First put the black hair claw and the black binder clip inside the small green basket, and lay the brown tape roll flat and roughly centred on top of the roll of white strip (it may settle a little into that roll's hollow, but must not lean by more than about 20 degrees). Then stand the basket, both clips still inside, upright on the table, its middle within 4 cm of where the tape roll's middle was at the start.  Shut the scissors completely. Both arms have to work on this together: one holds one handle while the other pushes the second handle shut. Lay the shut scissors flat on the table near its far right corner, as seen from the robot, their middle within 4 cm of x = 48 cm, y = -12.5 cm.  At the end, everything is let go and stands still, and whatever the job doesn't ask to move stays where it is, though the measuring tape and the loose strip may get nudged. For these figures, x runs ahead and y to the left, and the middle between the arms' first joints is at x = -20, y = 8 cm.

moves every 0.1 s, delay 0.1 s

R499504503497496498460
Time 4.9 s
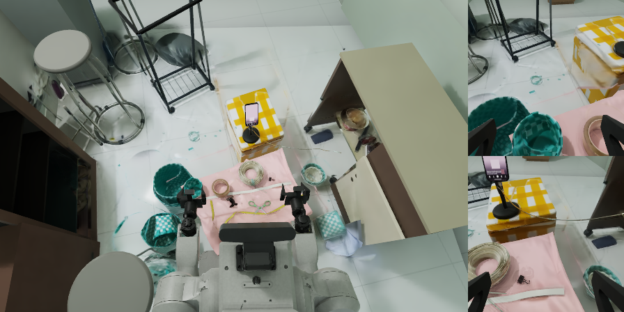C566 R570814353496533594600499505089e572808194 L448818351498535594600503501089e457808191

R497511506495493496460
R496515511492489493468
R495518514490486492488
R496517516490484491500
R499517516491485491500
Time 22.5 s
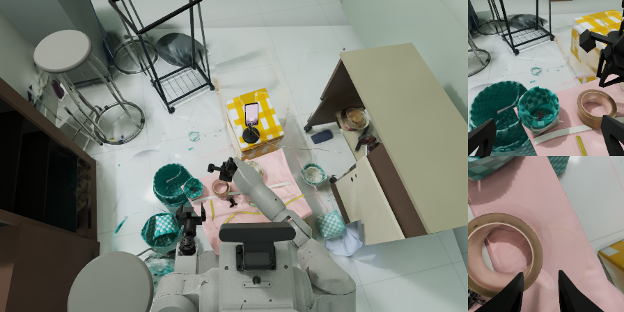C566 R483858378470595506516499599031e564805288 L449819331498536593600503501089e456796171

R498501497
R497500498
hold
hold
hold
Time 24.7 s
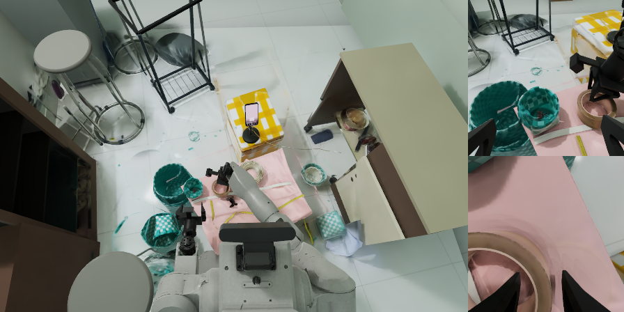C566 R479872376471596505515500599037e555806284 L449819331498536593600503501089e456796171

hold
hold
R500500501500500500463
R500500500500500500463
R500500500500500500478
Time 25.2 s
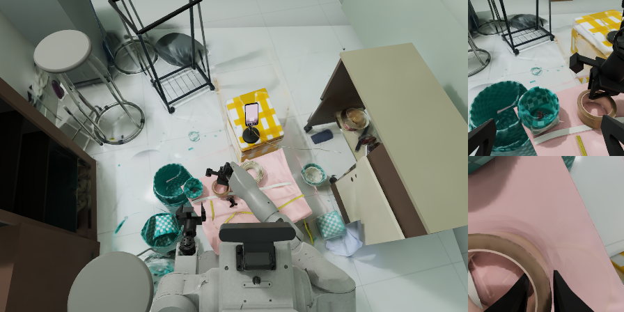C566 R479872376470595505515500599020e554806284 L449819331498536593600503501089e456796171

R500500500500500500483
R500500500500500500483
R500500500500500500483
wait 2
R500488500
R500476500
R500461500
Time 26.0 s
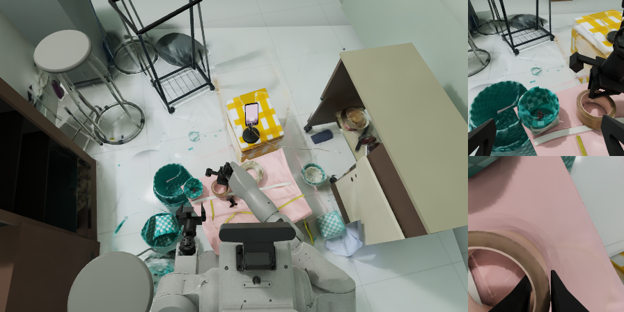C566 R478870376470595504515500599017e555806285 L449819331498536593600503501089e456796171

R502451503
R503467506
R503487507
R503500502
R503503498
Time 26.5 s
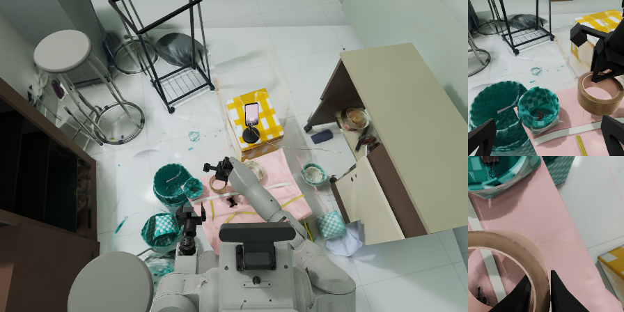C566 R477854377469595506515499599017e559805287 L449819331498536593600503501089e456796171

R503502498
R502501500
hold
hold
hold
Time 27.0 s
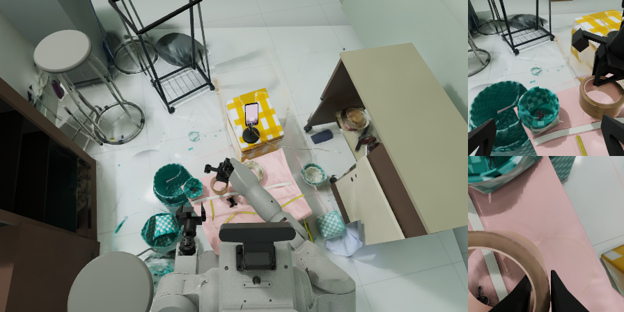C566 R479857376470595504515500599017e559805286 L449819331498536593600503501089e456796171

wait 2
R510499506
R522499512
R533500517
R538500521
R535500519e510499503
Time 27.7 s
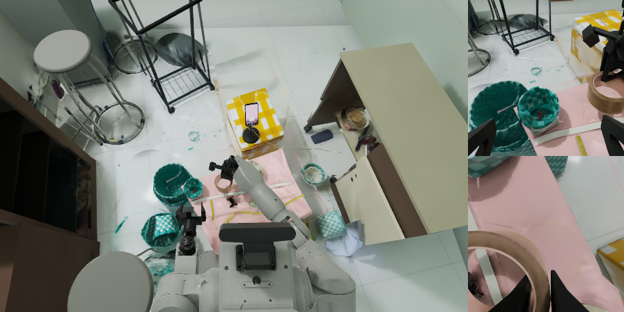C566 R486856380470595505515500599017e563805288 L449819331498536593600503501089e456796171

R532500517e507499502
R531501516
R528502512
R531501515
R536500519
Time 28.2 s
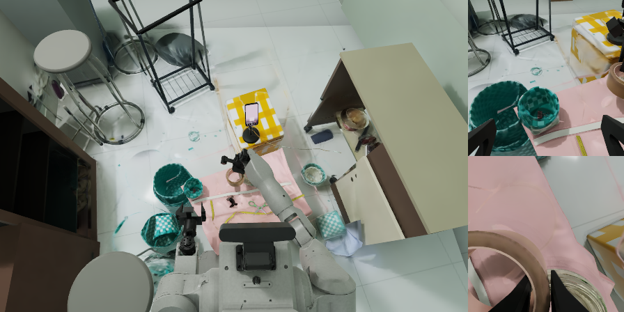C566 R501856389470595504515500599017e568803291 L449819331498536593600503501089e456796171

R535499519
R531500517
R527501514
R523501511
R518500508
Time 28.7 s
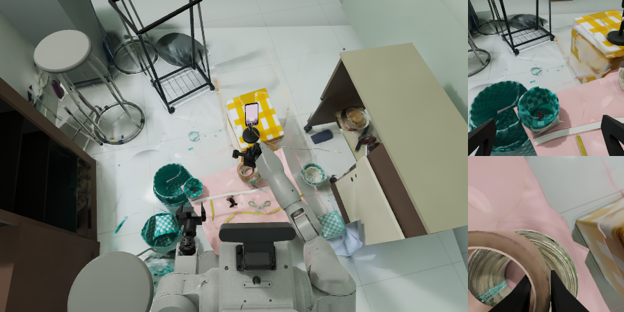C566 R516856397471595505516500599017e574801295 L449819331498536593600503501089e456796171

R513503506
R509506505
R506506503
R503506502
R502507501
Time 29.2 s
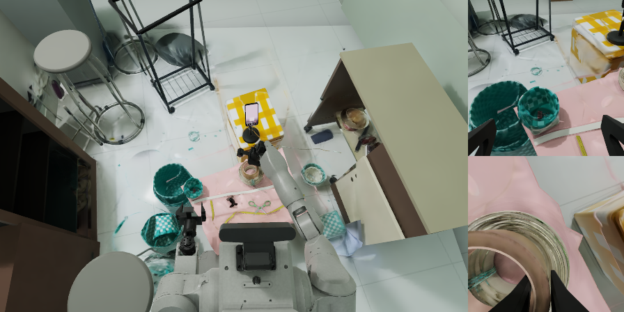C566 R522858400471596504515501599017e576799296 L449819331498536593600503501089e456796171

R501507501
R501508501
R501508501
R500507501
R498503500
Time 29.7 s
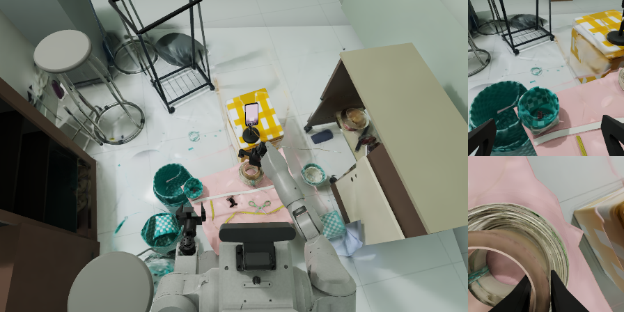C566 R524862400471596504516501599017e575799296 L449819331498536593600503501089e456796171

R498501500
R498501501
R498501500
R498500501
R498501500
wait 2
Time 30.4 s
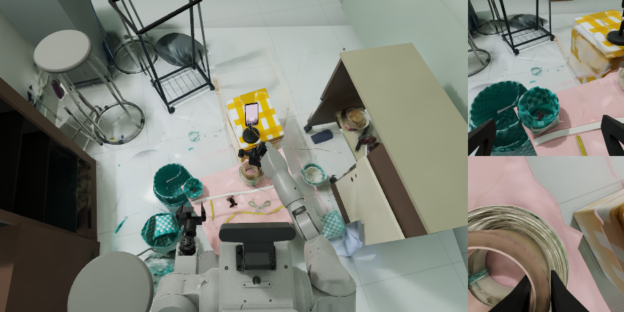C566 R523862400471595504515500599017e575799296 L449819331498536593600503501089e456796171

hold
hold
R500500500500500500514
R500500500500500500511
R500500500500500500509
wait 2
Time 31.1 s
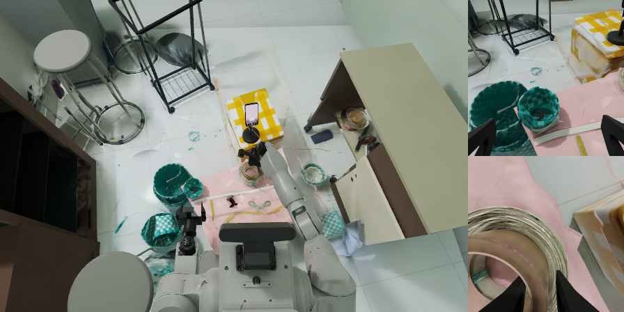C566 R523862400470595504515500599027e575799296 L449819331498536593600503501089e456796171

hold
R502486500
R502472500
R500468498
R503473498
R501486493501493499500
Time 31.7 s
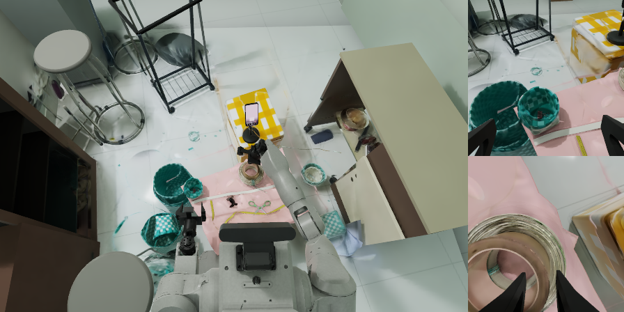C566 R521852400469595505515500599027e577799296 L449819331498536593600503501089e456796171

R498494491501485499500
R495499487500482499500
R495501486500482499500
R495502486500482499500
R494502485500482499500e513494505
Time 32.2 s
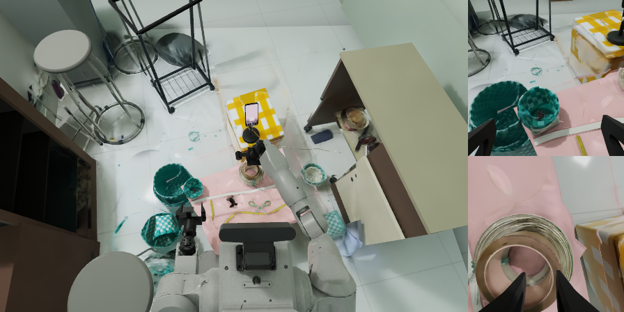C566 R519850394470595497488499599027e580798297 L449819331498536593600503501089e456796171

R493500486501482499500e513493507
R496498489502482498500
R497499489501482499500
R495501487501481499500
R492502485501481499500
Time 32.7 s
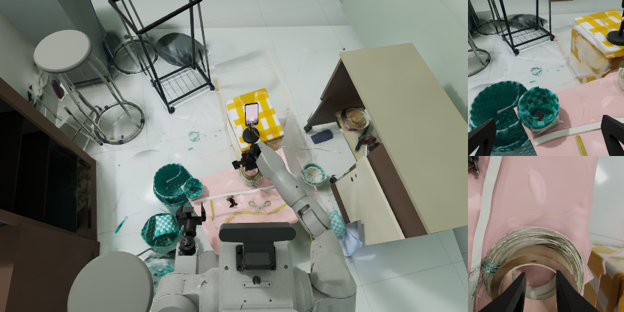C566 R514851387472596490459498591027e584796299 L449819331498536593600503501089e456796171

R492502484500482499500e509492508
R493502485500482499500e510490510
R497499490502482498500
R497498491502482499500
R494500488501482499500
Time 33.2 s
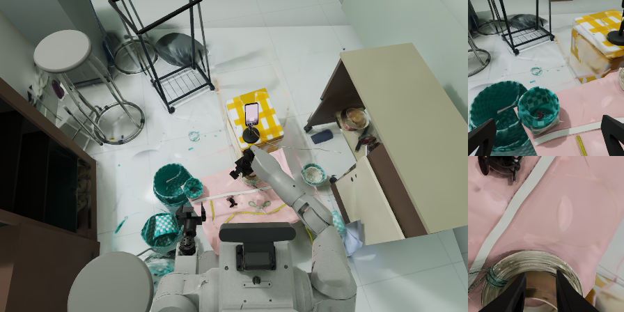C566 R509852378478596481428497569027e586794302 L449819331498536593600503501089e456796171

R492502485501482498500e505491510
R492502485501481499500e507489512
R493501486501481499500
R496498493502483499500
R495499490501482499500
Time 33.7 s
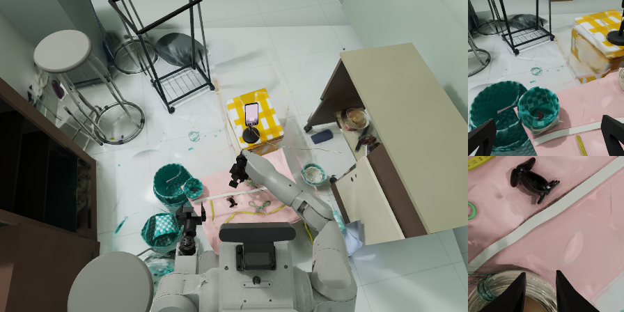C566 R504854370486596476409497541027e587791305 L449819331498536593600503501089e456796171

R492501485501481499500e503488512
R491502485501481499500e504486515
R492500487501481499500
R493496493502483499500
R492498490502482499500e500485515
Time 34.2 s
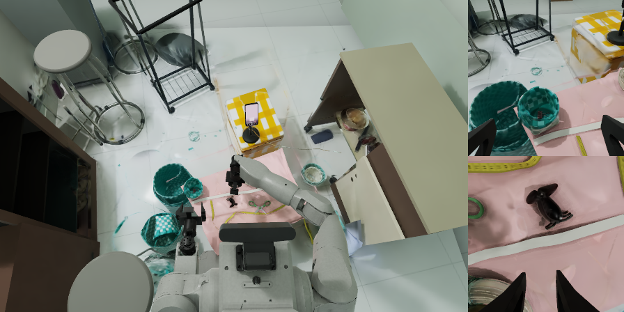C566 R500855362496596474400498508027e587787310 L449819331498536593600503501089e456796171

R490502485501481499500e500482517
R489499487501481500500
R491496493502482500500
R491499490502481499500e496482517
R491503486501482499500e496479519
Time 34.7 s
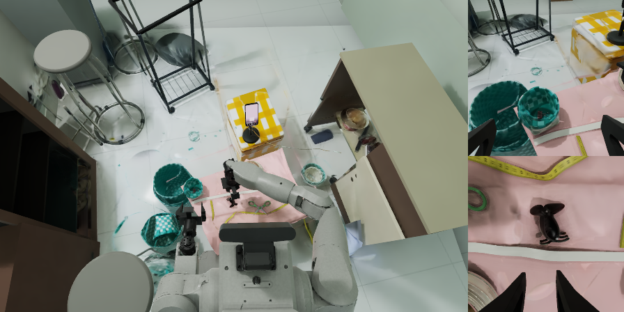C566 R497856355505597476403499475027e585782315 L449819331498536593600503501089e456796171

R492501491501483500500
R495496501502490500500
R499502501502497500500e498490508
R501507498e500492507
R503507499
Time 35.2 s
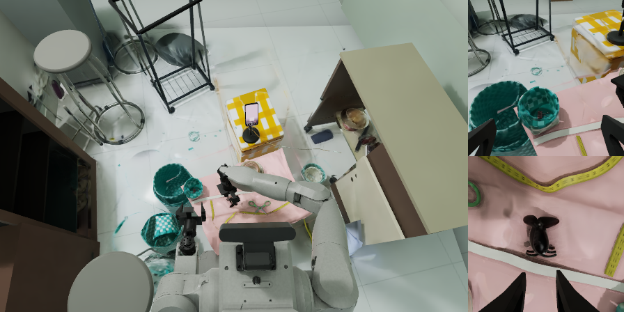C566 R494858350510597478410499457027e584776320 L449819331498536593600503501089e456796171

R501504503
R501507499
R501508498
R500508497
R500505497
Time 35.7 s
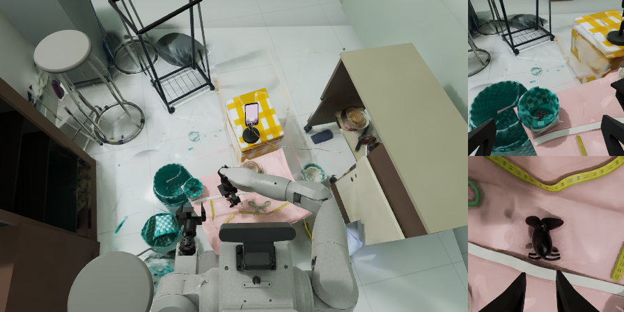C566 R494861351510597479410500457027e584776320 L449819331498536593600503501089e456796171

R500502498
hold
hold
R503512496500501499527
R504521493500502499527
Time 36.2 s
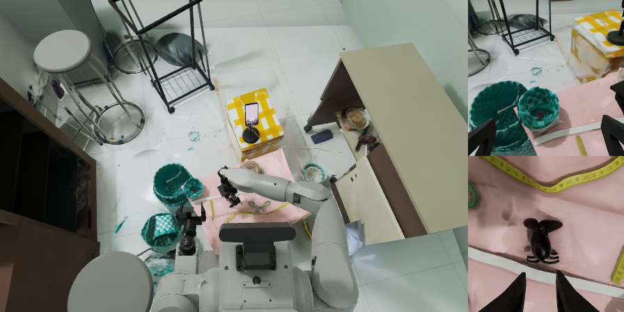C566 R494862350510597479410500457033e584777320 L449819331498536593600503501089e456796171

R504524490499503499515
R504516490
R502512494
R501511497
R501510498
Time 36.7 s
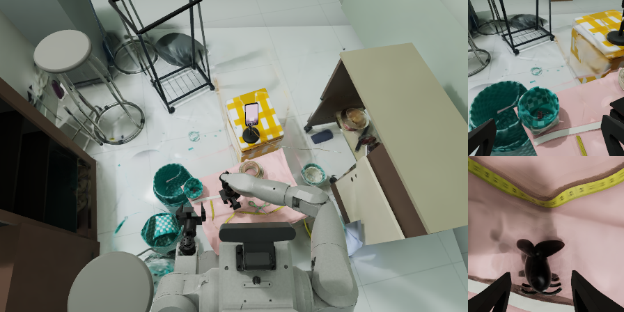C566 R496870346510597478409500459053e583781316 L449819331498536593600503501089e456796171

R501509498
R500509497
R501509496
R501509495
R501509496
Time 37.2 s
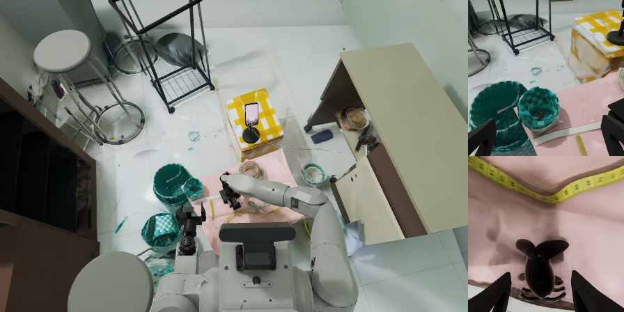C566 R496873347510597479408501460053e582781316 L449819331498536593600503501089e456796171

R501506498
R500503498
hold
hold
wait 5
R500500500500500500460
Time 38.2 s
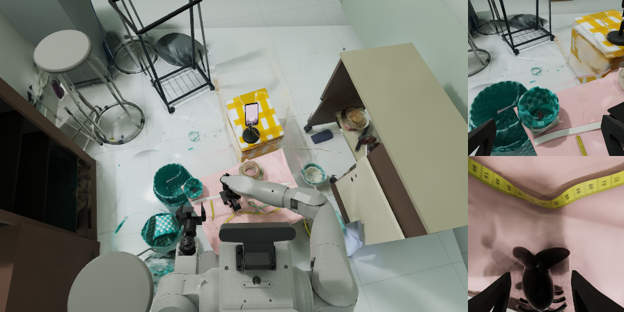C566 R496875346510597478408501460053e582782315 L449819331498536593600503501089e456796171

R500500500500500500460
R500500500500500500461
R500500500500500500474
R500500500500500500474
R500500500500500500474
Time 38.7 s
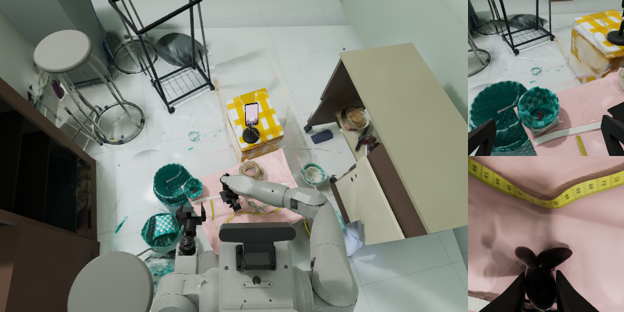C566 R496875346510597478408501460026e582782315 L449819331498536593600503501089e456796171

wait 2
R500488500
R500476500
R499460501
R502450507
R503465510
R503485509
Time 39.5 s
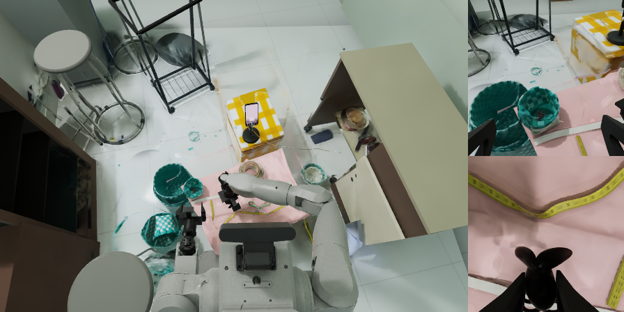C566 R495862344510597477409500458026e586779318 L449819331498536593600503501089e456796171

R504499504
R504504497
R503502498
R502500501
R502500501
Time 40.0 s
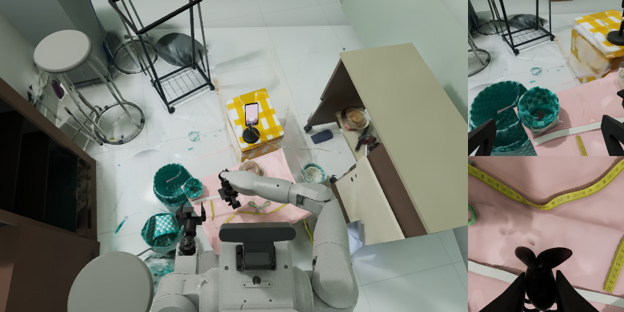C566 R495860345510597478409499459026e587777319 L449819331498536593600503501089e456796171

hold
hold
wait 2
R495498502500505500490
R491496504500510500490
R484493506499515501490
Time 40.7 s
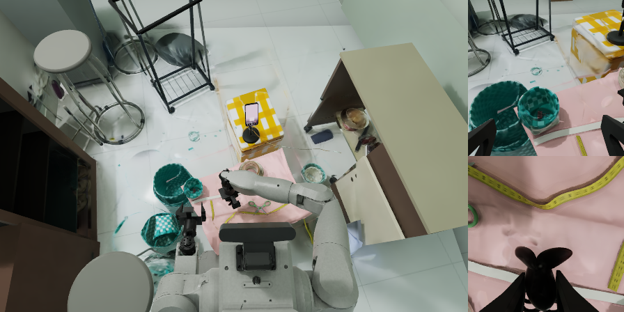C566 R495860346509597478407501464026e586777319 L449819331498536593600503501089e456796171

R478492506499518501490
R474493505499518501490
R474496503499518501490
R475498503499519501490
R476499504499519501490
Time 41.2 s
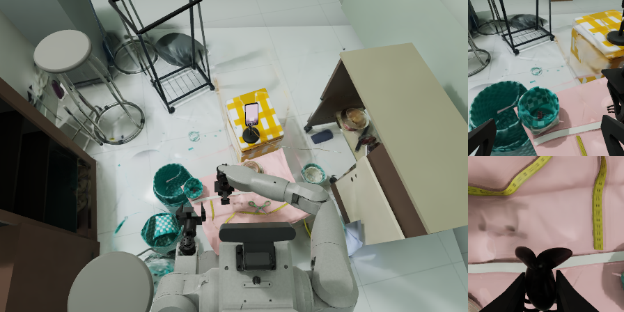C566 R486856350501597476400500497026e581778319 L449819331498536593600503501089e456796171

R475499504499519501490
R474499504498519501490
R473499504498518502490
R473499505499518502490e484503499
R474500504499519502490
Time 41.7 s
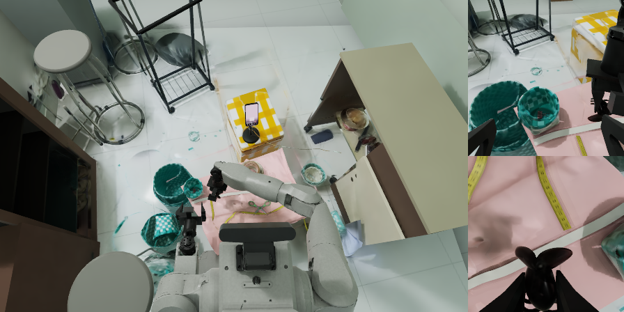C566 R475856354492597476405500532026e574781317 L449819331498536593600503501089e456796171

R474499506499519501490
R474499506499519501490
R473499505499519501490
R473499503499519502490
R473499504499519502490
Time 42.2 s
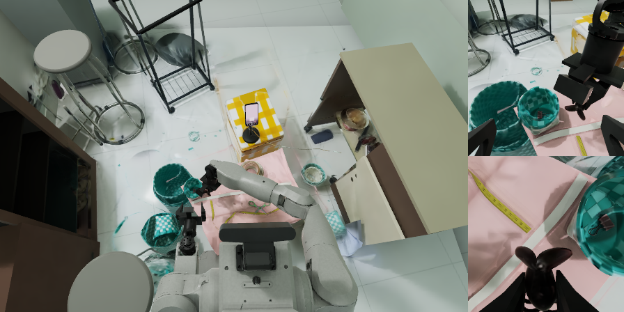C566 R464855358483596480423499563026e566783316 L449819331498536593600503501089e456796171

R474500504499519501490
R474499504499519501490
R472498504499518502490
R473499504499518502490
R474500504499519501490
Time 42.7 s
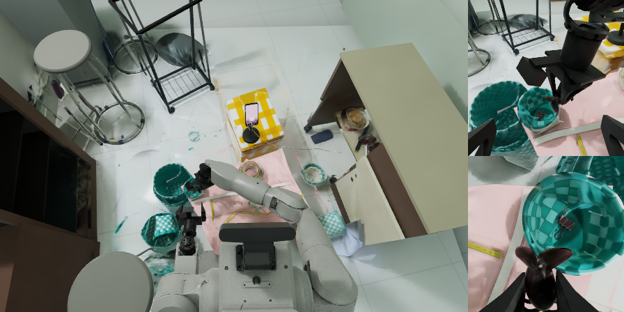C566 R453855362475596487450499586026e557786312 L449819331498536593600503501089e456796171

R474500503499519501490
R476503502499518501490
R479506500499517502490
R485515499499509501490
R489522497
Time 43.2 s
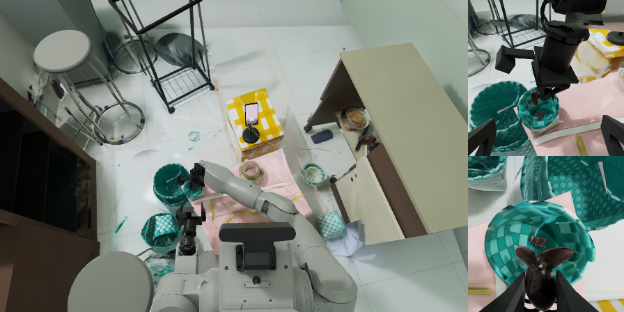C566 R444856366471595495480499598026e548789307 L449819331498536593600503501089e456796171

R492518499
R493513498
R494511498
R494510498
R495509497
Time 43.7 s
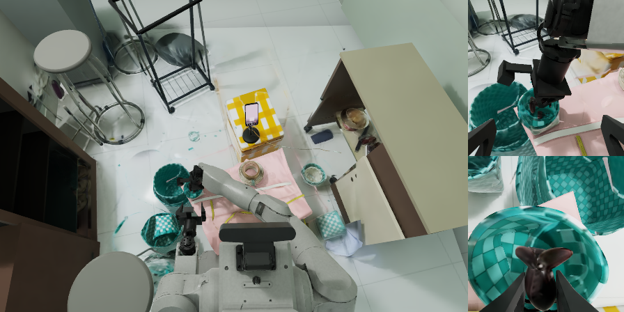C566 R442865366471596495481500598026e542789305 L449819331498536593600503501089e456796171

R495507498
R496506498
R496506499
R496506498
R495504498e499497503
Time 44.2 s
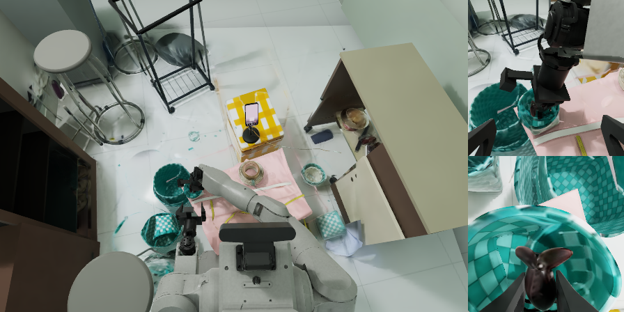C566 R442869366471596495481500598026e541790304 L449819331498536593600503501089e456796171

R495501498e500497503
R497499500
R498497504
R498498502
R498498501
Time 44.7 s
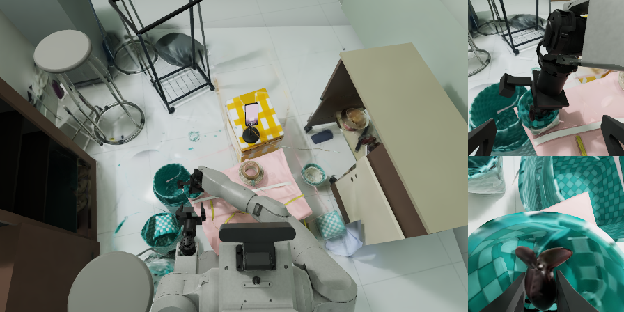C566 R441871363471595493481501598026e540789304 L449819331498536593600503501089e456796171

R498498501
R499499501
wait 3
R499500500500500500514
R500500500500500500513
R499499500500500500511
hold
hold
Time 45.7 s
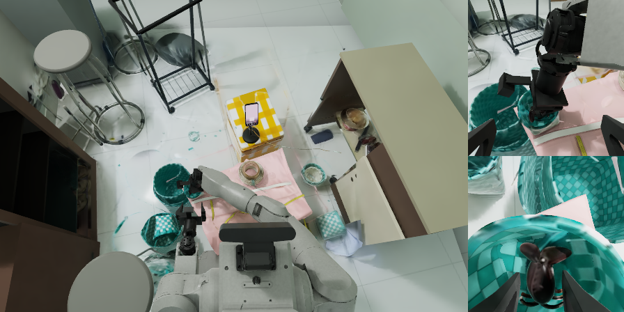C566 R441870364471595493481501598037e540789304 L449819331498536593600503501089e456796171

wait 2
R501488500
R502477500
R502472498
R507476499
R510486491502499501500
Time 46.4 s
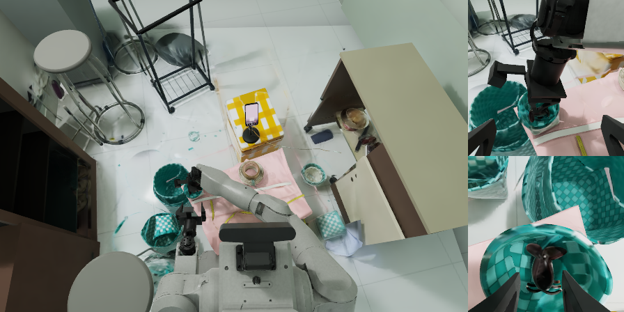C566 R439861363469595494480500598037e544789305 L449819331498536593600503501089e456796171

R511492485504497502500
R512498480504496502500
R512505478503497501500
R510505483502498501500
R509503487
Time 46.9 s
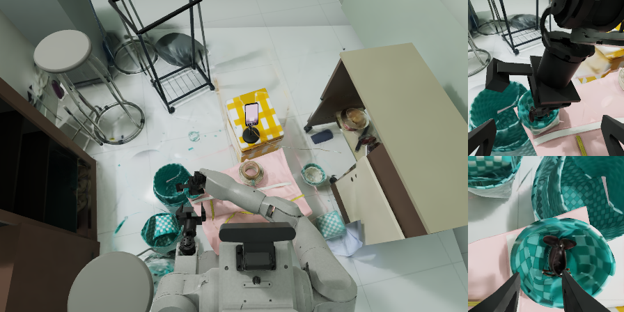C566 R443855357466594499475492597037e555793305 L449819331498536593600503501089e456796171

R507502490501499500500
R505502491502499501500
R505502492
R506502492501499500500
R506504491501498500500
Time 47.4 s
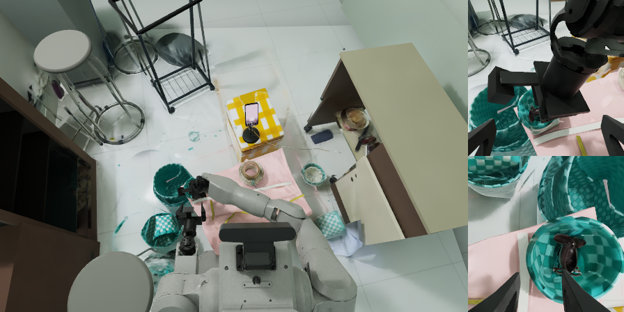C566 R444855353464593501474489596037e560795303 L449819331498536593600503501089e456796171

R505504493
R504504496
R503503499
R502502499
R502502499
R502502499
R501501499
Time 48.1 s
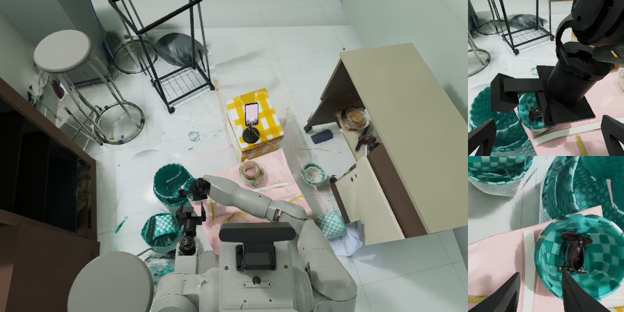C566 R445855351464593501472488595037e562796302 L449819331498536593600503501089e456796171

hold
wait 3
R498507499
R496515499
R494520498
R492518496
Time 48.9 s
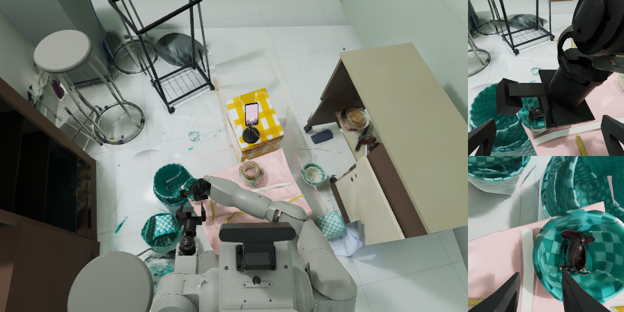C566 R446859351465594502473488596037e561796301 L449819331498536593600503501089e456796171

R490513496
R491509499
R492507500
R494506500
R495506499
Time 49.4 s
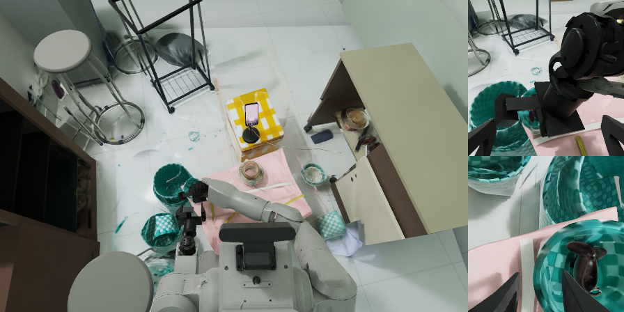C566 R443866351465594501473488595037e557797299 L449819331498536593600503501089e456796171

R495506499
R495506499
R495505499
R496502499
R497499499
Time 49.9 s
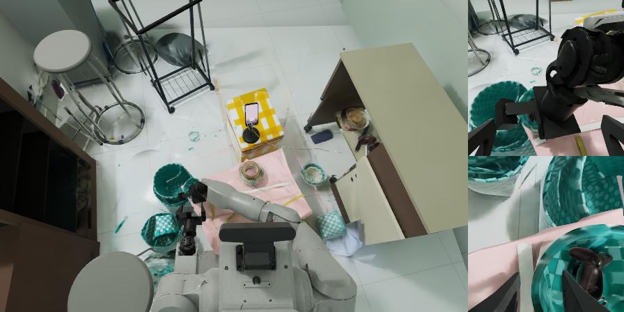C566 R442869351465594501473489596037e555798298 L449819331498536593600503501089e456796171

R497498499
R497499499
R498499500
R498499500
hold
hold
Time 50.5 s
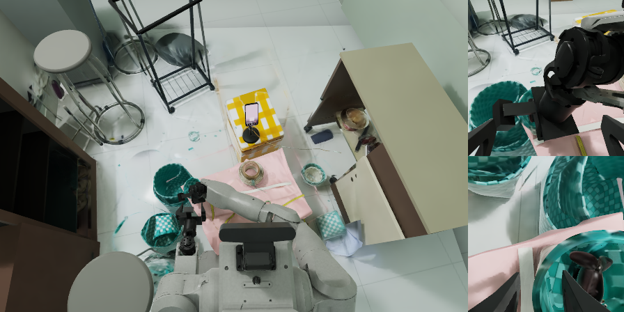C566 R442869350464593501472488595037e554798298 L449819331498536593600503501089e456796171

hold
R500500500500500500495
R500500500500500500495
R500500500500500500490
R500500500500500500490
R500500500500500500490
R500500500500500500490
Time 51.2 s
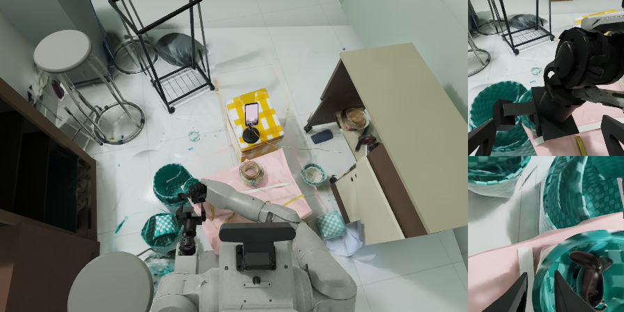C566 R442869350464593501472488595024e554798298 L449819331498536593600503501089e456796171

R500500499500500500490
R500500500500500500492
R500500500500500500494
R500500500500500500495
R501500500500500500495
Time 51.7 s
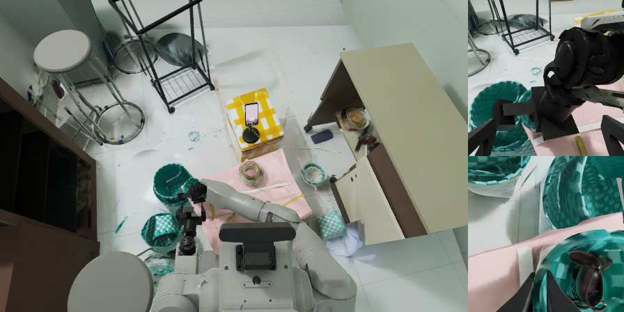C566 R442869351464593501473488595010e554797298 L449819331498536593600503501089e456796171

R501500500499500500495
R501500500499500500505
hold
hold
hold
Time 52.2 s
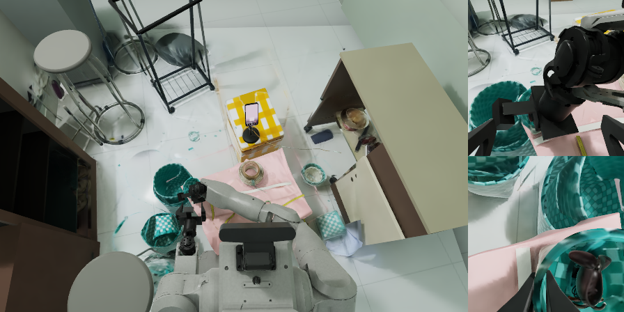C566 R441868351464593502472488595010e554797298 L449819331498536593600503501089e456796171

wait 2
R500484499
R500467499
R499472500
R499487506
R501497506
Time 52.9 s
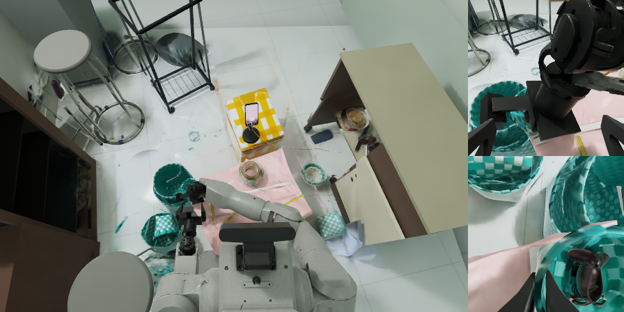C566 R441861347464593498471490595009e556797299 L449819331498536593600503501089e456796171

R501499504
R500499502
R499499502
hold
hold
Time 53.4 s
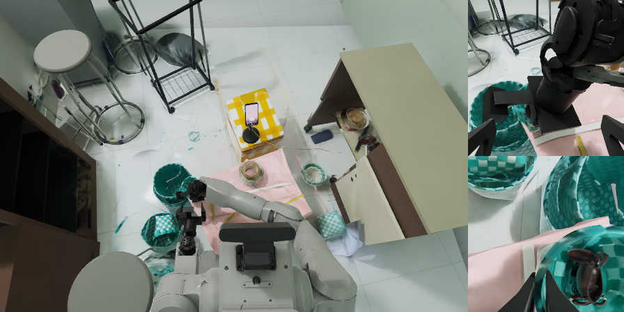C566 R441860350464593500471489595009e557796300 L449819331498536593600503501089e456796171

hold
R513499501
R526499500
R538501501
R542503503
R540502501
